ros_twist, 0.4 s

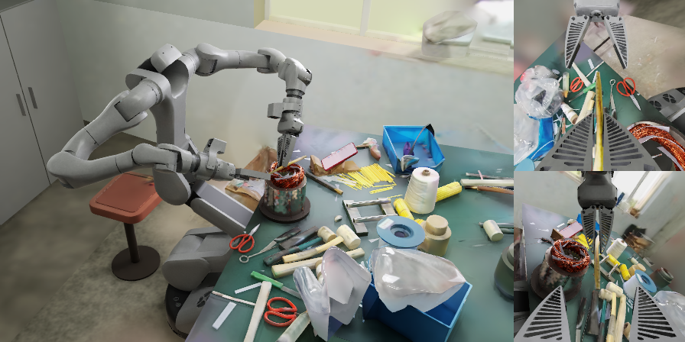R 422 -182 268, 65 60 -46, 75 -43 51, 119. L 478 -68 271, 8 -70 -71, -76 42 -50, 14. Camera 899 -1457 1226, -29 77 -56, 94 35 0

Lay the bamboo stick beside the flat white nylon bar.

right_twist: {linear: {x: 0.000, y: 0.000, z: 0.000}, angular: {x: 0.00, y: 0.00, z: 0.00}}
right_gripper: {position: 0.120}
left_twist: {linear: {x: -0.021, y: -0.047, z: -0.005}, angular: {x: 0.01, y: 0.00, z: -0.02}}
left_gripper: {position: 0.000}
